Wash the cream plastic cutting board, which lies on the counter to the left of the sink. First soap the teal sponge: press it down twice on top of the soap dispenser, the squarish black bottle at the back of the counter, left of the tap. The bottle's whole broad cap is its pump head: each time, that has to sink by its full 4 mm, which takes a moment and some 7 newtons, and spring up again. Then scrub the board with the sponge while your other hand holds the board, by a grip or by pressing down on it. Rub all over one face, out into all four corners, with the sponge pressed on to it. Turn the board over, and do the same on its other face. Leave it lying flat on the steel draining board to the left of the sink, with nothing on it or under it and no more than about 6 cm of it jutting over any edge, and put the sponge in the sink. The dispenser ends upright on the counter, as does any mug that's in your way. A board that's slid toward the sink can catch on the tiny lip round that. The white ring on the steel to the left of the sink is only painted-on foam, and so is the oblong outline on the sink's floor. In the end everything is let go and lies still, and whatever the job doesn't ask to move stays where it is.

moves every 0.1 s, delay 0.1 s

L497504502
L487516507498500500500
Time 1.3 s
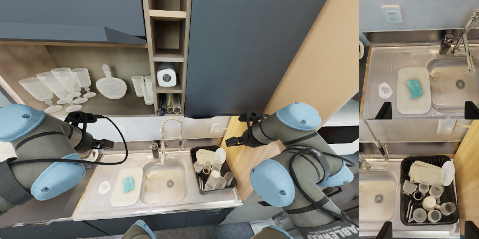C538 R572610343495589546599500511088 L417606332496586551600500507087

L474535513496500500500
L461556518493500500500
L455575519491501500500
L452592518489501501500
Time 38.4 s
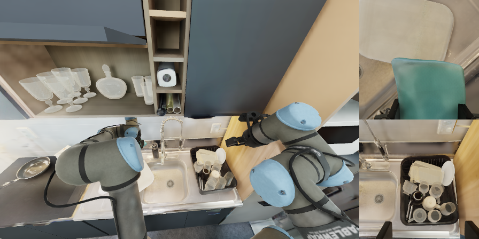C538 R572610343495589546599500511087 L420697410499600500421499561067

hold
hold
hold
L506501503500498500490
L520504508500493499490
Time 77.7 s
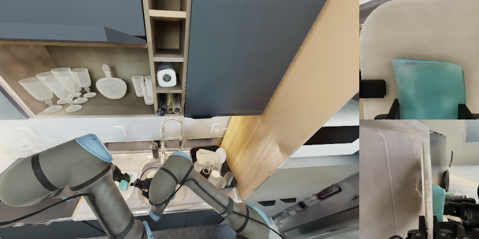C538 R415735347405531506469405502010 L402738353532595498405532506067

L485507501
L484507499
L484507500
L484507499
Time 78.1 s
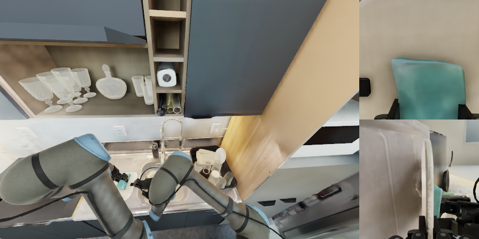C538 R415735347405531506469405502010 L398740354532595499405532506067

L484507500
L486507499
L487507499
L486507499
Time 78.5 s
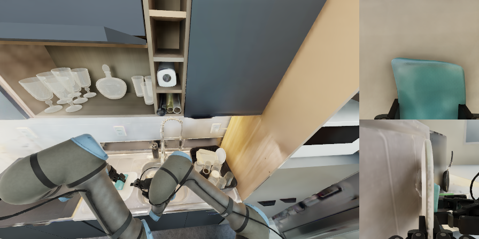C538 R415735347405531506469405502010 L392742354532595499405532506067

L484507499
L484507499
L485507499
L485507499
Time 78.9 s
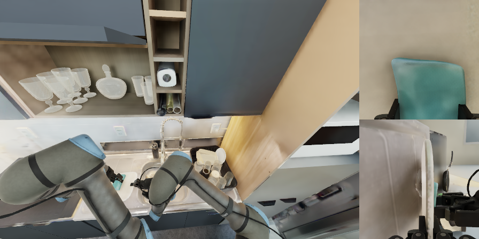C538 R415735347405531506469405502010 L387743355532595499405532506067

L485507499
L486507499
L486507499
L486507500
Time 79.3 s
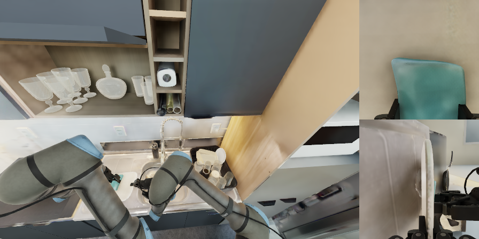C538 R415735347405531506469405502010 L381745355532595499405532506067

L484507500
L485508499
L484508499
L485508499
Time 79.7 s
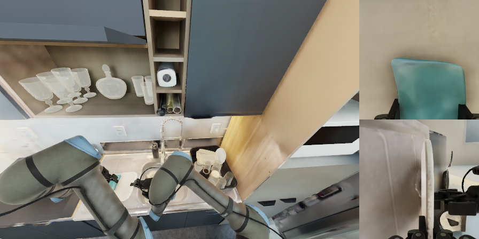C538 R415735347405531506469405502010 L376747356532595499405532506067

L484507499
L487507499
L487507499
L487507499
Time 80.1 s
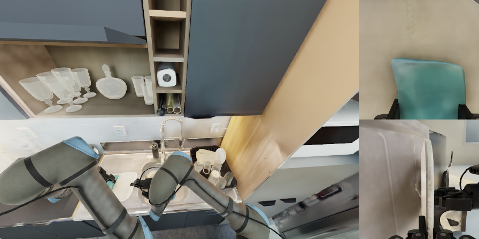C538 R415735347405531506469405502010 L370749356532595499405532506067

L485507499
L484508499
L484508499
L484508499
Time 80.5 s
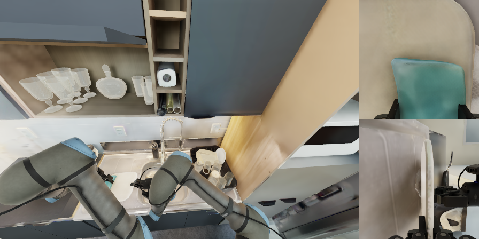C538 R415735347405531506469405502010 L365751356532595499405532506067

L485507499
L487507499
L492501501
L496496503
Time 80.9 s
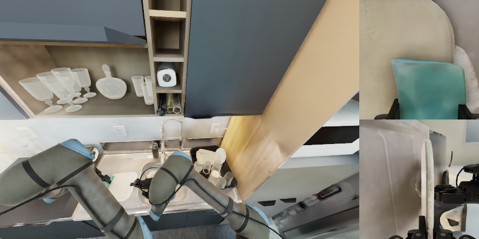C538 R415735347405531506469405502010 L360752356532595499405532506067

L500495509
L501496514
L502499517
L503501516
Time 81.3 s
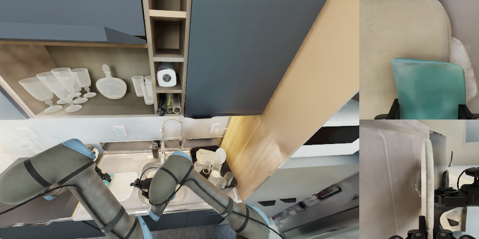C538 R415735347405531506469405502010 L359751360532595499405532506067

L503502517
L504501517
L503501513
L504505509
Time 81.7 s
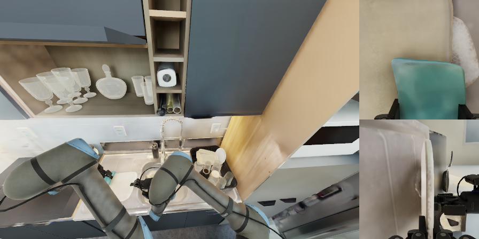C538 R415735347405531506469405502010 L360751366532595499405532506067

L504509506
L509506504
L514500501
L518497499
